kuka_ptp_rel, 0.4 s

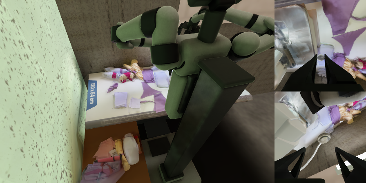R joints 45 106 99 -142 26 -1 -88, 355 -169 352, 28 3 -96, 63 75 21, 89. L joints -64 25 -87 -112 -38 -14 -70, 272 -75 147, 0 -4 -100, 15 99 -4, 22. Camera -414 352 741, 69 -18 -70, -25 -97 0

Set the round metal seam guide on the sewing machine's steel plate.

L: PTP_REL {A1 3.54, A2 -7.63, A3 3.03, A4 8.70, A5 0.21, A6 -0.80, A7 0.37}
L: GRIP(16.9)
